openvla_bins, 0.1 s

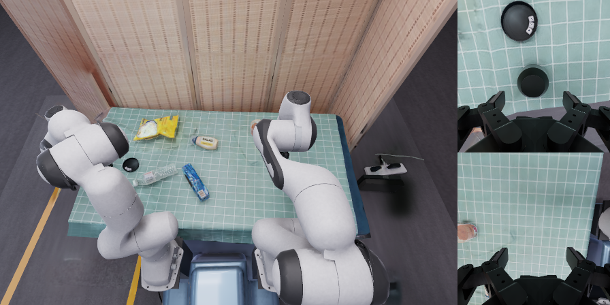R 206 -2 1029, 1 49 87, 0 87 -49, 85. L -653 13 1236, 1 51 86, -18 84 -50, 85. Camera 1195, 0 -51 -86

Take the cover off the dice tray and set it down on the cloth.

128 128 128 128 128 128 255 128 128 128 128 128 128 255
